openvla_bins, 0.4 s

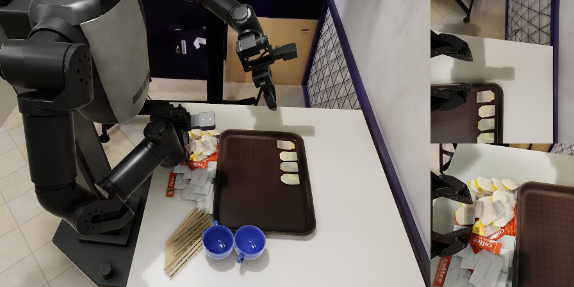R -97 23 1125, 15 40 91, 5 91 -41, 50. L 213 -142 1161, 42 63 65, -8 74 -67, 47. Camera 886, 0 -67 -74

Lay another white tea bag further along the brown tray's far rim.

129 128 129 128 128 127 83 128 128 128 128 128 128 130
